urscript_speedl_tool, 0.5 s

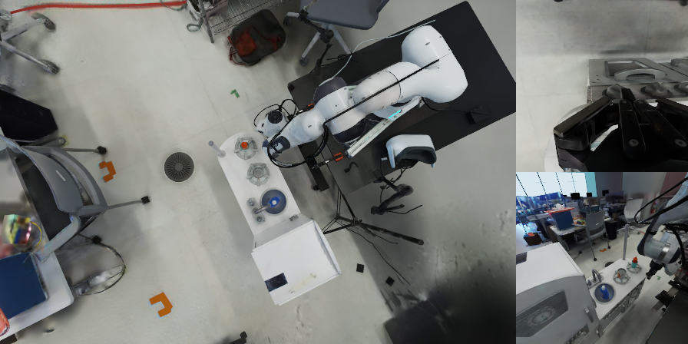R 78 1479 306, 1 99 -12, 43 -11 -90, 1. Camera 1511, 0 100 9, 100 0 0

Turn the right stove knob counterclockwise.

speedl(in_tool([0.002, -0.004, 0.047, 0.00, -0.05, -0.01]), a=5)
rq_move(255)
